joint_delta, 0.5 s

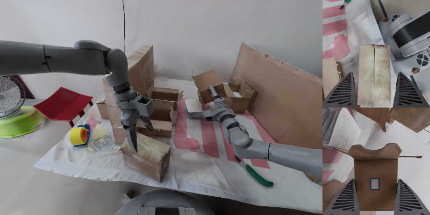R joints -8 -56 -81 -95 -41 -51 -12, 756 -302 229, 100 -2 0, 0 46 89, 114. L joints -53 57 107 -121 -27 32 -69, 408 101 209, -11 -23 -97, -90 44 0, 119. Base. Camera 45 26 669, 79 0 -62, 1 -100 1

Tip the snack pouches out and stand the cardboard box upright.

R493494510489510503496463 B500500500
